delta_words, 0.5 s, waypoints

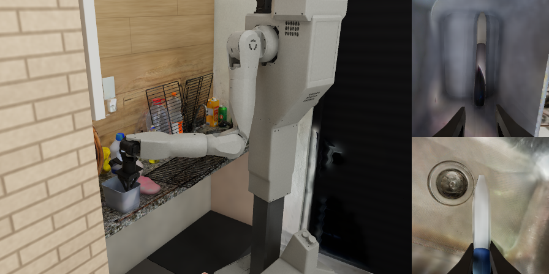R 160 845 2292, -34 89 30, 25 -23 94, 12. L -338 749 1412, -12 98 15, 56 -5 83, 28. Base. Camera 850, 0 34 94, 100 0 0

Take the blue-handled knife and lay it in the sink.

R left 8 down 79 away 17 tipright 2 close 12 L left 1 down 39 away 5 tipnear 4 cw 2 tipright 6 close 1 B500500500
